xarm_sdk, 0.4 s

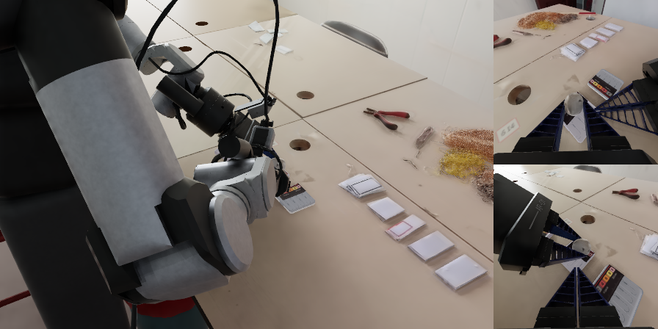R 369 -30 18, 58 59 -55, 71 -71 -1, 5. L 411 -5 26, 59 -58 -56, -71 -71 0, 34. Camera -47 -659 623, 40 69 -60, 87 -50 0
right.set_servo_cartesian([369.3, -30.0, 17.6, -179.3, -56.3, 44.6])
right.set_gripper_position(41)
left.set_servo_cartesian([411.3, -4.7, 26.0, -179.8, -55.8, -45.1])
left.set_gripper_position(283)

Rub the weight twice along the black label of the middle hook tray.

right.set_servo_cartesian([364.7, -34.2, 10.0, -179.4, -55.0, 44.6])
right.set_gripper_position(31)
left.set_servo_cartesian([408.5, -5.3, 19.8, -179.8, -55.1, -45.0])
left.set_gripper_position(167)
